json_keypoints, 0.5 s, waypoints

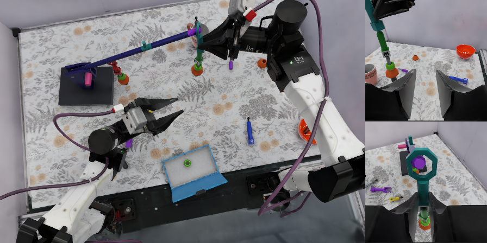R 410 -95 331, 36 93 -10, 93 -36 -1, 14. L 272 1 272, 26 -94 22, -96 -27 -1, 31. Camera 116 9 883, 18 -3 -98, -18 -98 0
{"right": {"points": [367.3, -206.3, 343.3, 394.3, -88.8, 331.1, 426.4, -101.2, 330.7]}, "left": {"points": [240.8, 113.5, 246.5, 247.6, -6.3, 272.2, 297.2, 7.6, 272.5]}}

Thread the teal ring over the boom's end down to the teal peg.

{"right": {"points": [365.7, -207.0, 348.2, 399.5, -92.0, 337.2, 418.2, -99.2, 337.4]}, "left": {"points": [240.7, 113.5, 246.4, 247.5, -6.3, 272.0, 297.0, 7.6, 272.3]}}
